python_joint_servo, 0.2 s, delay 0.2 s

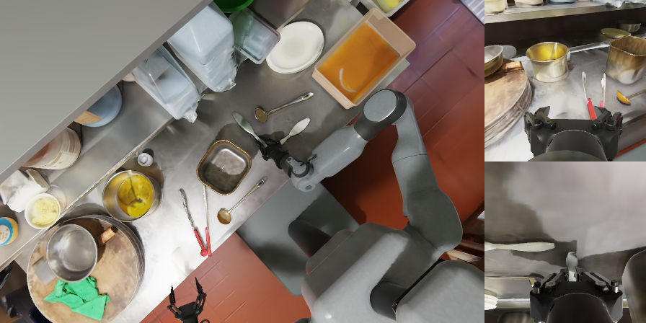R joints 12 55 -98 107 -73 -27 -64, 507 -113 11, 74 -1 -67, 0 100 -1, 15. L joints 97 -68 -89 -115 -6 29 72, 291 454 170, 75 -31 -58, -38 -93 0, 89. Camera 410 66 1319, 5 -5 -100, -67 -74 0
right.servo_j([0.215, 0.960, -1.704, 1.864, -1.281, -0.463, -1.117])
right.gripper.move(0.015)
left.servo_j([1.695, -1.187, -1.559, -2.004, -0.109, 0.500, 1.261])
left.gripper.move(0.089)

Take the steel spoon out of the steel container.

right.servo_j([0.215, 0.961, -1.699, 1.860, -1.281, -0.460, -1.118])
right.gripper.move(0.000)
